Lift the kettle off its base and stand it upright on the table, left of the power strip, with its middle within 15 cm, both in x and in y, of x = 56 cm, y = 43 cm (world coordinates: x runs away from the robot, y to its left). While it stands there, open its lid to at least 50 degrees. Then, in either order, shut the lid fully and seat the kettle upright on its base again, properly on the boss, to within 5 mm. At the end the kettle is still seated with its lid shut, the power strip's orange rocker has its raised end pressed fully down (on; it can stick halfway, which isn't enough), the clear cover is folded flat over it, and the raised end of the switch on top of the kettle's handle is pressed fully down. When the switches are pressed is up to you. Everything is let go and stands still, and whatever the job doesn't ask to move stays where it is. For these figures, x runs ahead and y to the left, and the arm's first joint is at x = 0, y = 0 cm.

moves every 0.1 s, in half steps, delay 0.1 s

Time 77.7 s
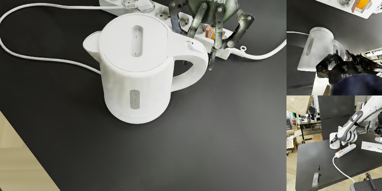C564 R521611317485575436597500477037e556494435

R497512486
R499510491
R500508494
R500506496
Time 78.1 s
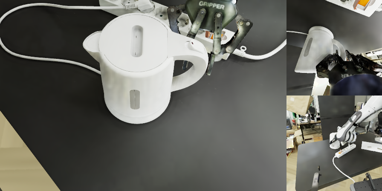C564 R521612316485575436597500477037e556495433

R500506496
R501502496
hold
hold
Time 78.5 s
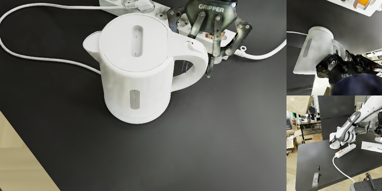C564 R521613315485576437597500476037e557496433

hold
R499498504
R499498504
R499498502
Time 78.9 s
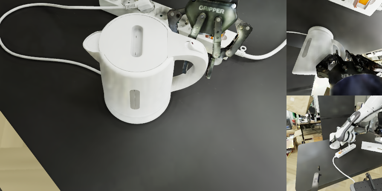C564 R521613315485577438597500476037e557496432

R501496503
R501496503
R501496503
hold
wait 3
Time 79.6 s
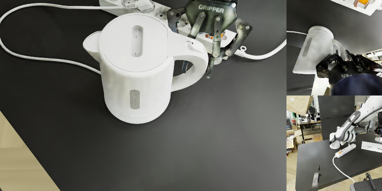C564 R521612315485577438597500476037e557495432

R501502503
R501502503
R501500503500500500477
R501500503500500500477
R501500503500498500480
R501500503500498500486
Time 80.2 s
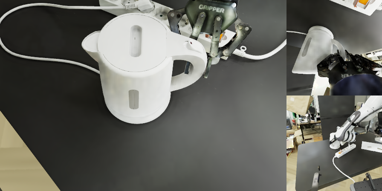C564 R521612315485577438597500476029e558495433

R499478502500498500486
R500458500500498500486
R502438501
R504420500
R528422500496488500490
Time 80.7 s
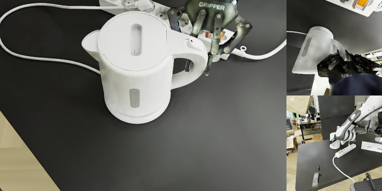C564 R522609316487578439598500478029e558492435

R552434503496476500490
R578458509495460502490
R591476514494450504490
R596488513494446504490
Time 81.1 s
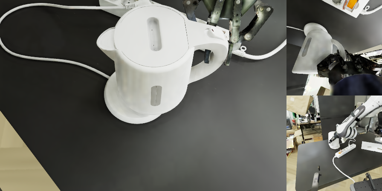C564 R534606319500579439600498497029e555490442

R598492508492446503490
R599494499490446503490
R599492493488446504490
R594494489487444501490
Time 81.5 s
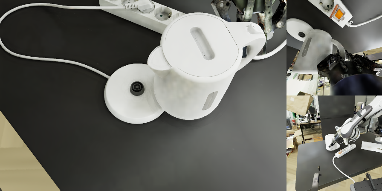C564 R549608323515580442598497521029e549491448

R589496487487444501490
R559510480485462501490
R533524474485478501490
R511530470485490501490
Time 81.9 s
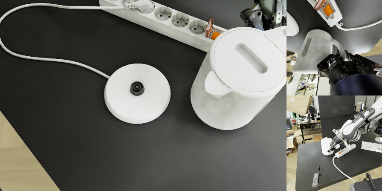C564 R562613326528580447590496543029e544496450

R498530467487496501490
R488516463486500503490
R487506463489502502490
R487502463490502503490
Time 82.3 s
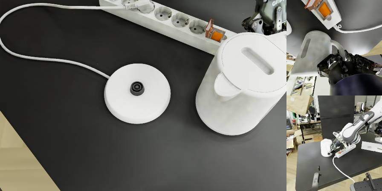C564 R563617326530579446589497545028e541500450

R486502465490502503490
R486502465490502503490
R486502465490502503490
R487502467490504503490
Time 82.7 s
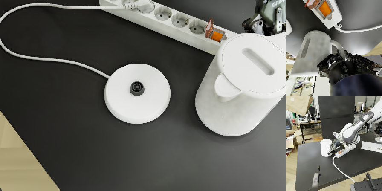C564 R563617325530578445589498545028e541501449

R490500477493502502490
R494498487
R495498496
R497496501
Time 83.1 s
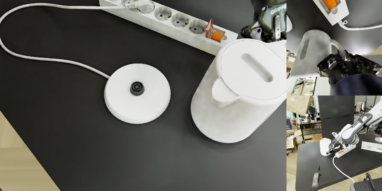C564 R562618321529576442590500544027e540503447

R500496504
R500496504
R500496504
R500496504
R500496504
R500496504
R500496504
R500496504
R500498504502500501514
R500498504502500501511
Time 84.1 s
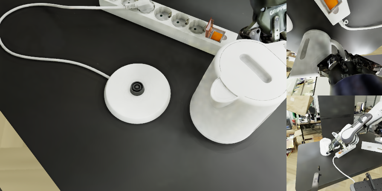C564 R561617321529576442590500544031e540503447

R500498504502500501511
R504502506
R496490526
R489478545
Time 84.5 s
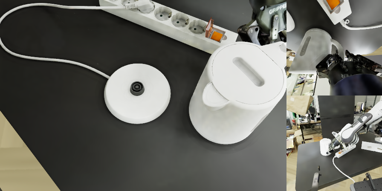C564 R560616321528576442590501544038e540502450

R479458560505500498500
R473444569507498498500
R470414557524494499500
R471388542540490501500
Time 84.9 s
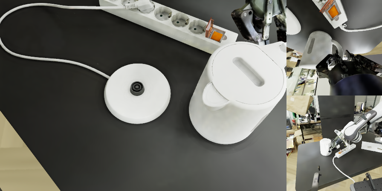C564 R556608329530579446589497546038e542495456

R466376517552488503500
R459370495557490507500
R448400452552490520500
R438432416545490528500
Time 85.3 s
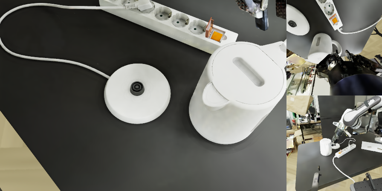C564 R549592329528592472585490551038e551487453

R429468385540488535500
R422496369537488538500
R418512363536488535500
R437528390526494523500
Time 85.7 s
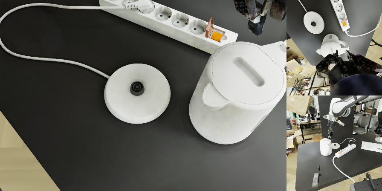C564 R540585317509599489582499557038e558490439

R440538395521496517500
R446540417517498511500
R461538440513500505500
R477536459506500500500
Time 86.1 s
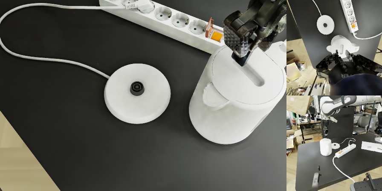C564 R533586305499600499581502559038e562502423

R489532474
R491528484
R495524490
R499524491
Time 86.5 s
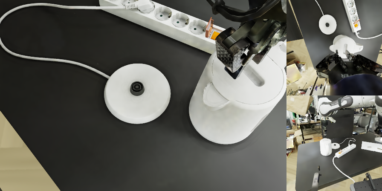C564 R532588304499600500581501559038e563507419

R500520489
R497512490
R497504492
R495496496
